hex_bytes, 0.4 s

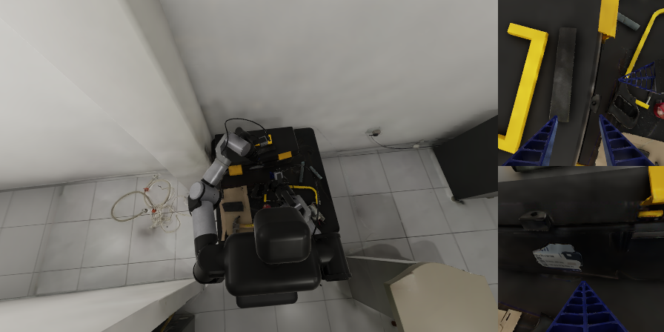R 111 1216 413, -36 43 83, 93 10 36, 0. L 25 1076 476, 40 89 21, 40 4 -92, 50. Camera 1369, -2 94 35, 100 2 0

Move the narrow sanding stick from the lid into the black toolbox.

89C6D582787588D77AFFF8137367CD800808941853
